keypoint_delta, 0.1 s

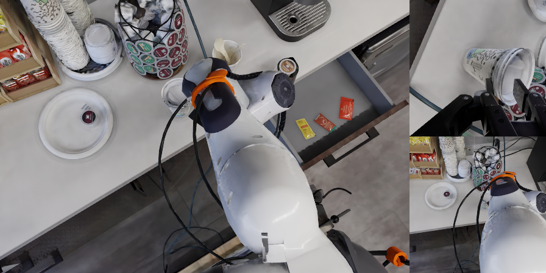R -23 916 349, -51 83 24, -71 -56 43, 31. Camera 1086, 0 96 26, 100 0 0

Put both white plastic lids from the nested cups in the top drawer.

R492513507506503498500499505
